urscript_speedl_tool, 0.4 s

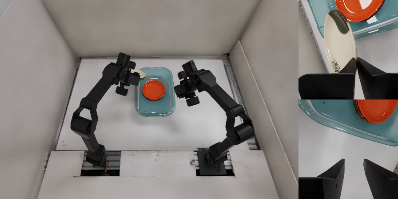R 198 773 491, -12 93 34, -28 -36 89, 27. L -115 762 562, 17 86 49, -29 52 -81, 2. Camera 948, 0 87 49, 100 0 0

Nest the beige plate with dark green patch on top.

speedl(in_tool([-0.128, -0.058, -0.027, -0.13, -0.10, 0.20]), a=5) # right
rq_move(174) # right
speedl(in_tool([0.243, -0.055, 0.077, 0.06, 0.19, 0.25]), a=5) # left
rq_move(255) # left
